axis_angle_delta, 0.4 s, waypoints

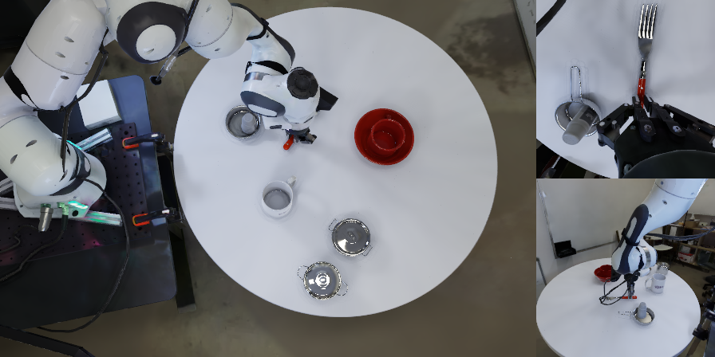R 559 64 19, -1 -1 -100, 68 -74 0, 16. Camera 399 -397 1415, 5 25 -97, 98 -19 0

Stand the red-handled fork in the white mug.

position: -0.1 0.0 0.3; rotation: 0.20 -0.81 0.55 0.6; gripper: 0.0
